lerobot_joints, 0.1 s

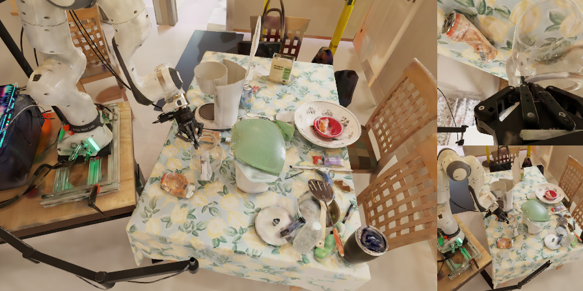R joints -16 14 10 -150 -100 135 154, 416 -160 150, 23 -69 -68, 93 37 -7, 5. Camera 343 -814 932, 16 62 -77, 97 -24 1
{"j1.pos": -16.1, "j2.pos": 14.3, "j3.pos": 9.5, "j4.pos": -149.7, "j5.pos": -100.0, "j6.pos": 134.8, "j7.pos": 153.8, "grip.pos": 6}

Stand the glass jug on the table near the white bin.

{"j1.pos": -15.7, "j2.pos": 17.5, "j3.pos": 9.3, "j4.pos": -147.3, "j5.pos": -102.0, "j6.pos": 132.1, "j7.pos": 155.7, "grip.pos": 0}
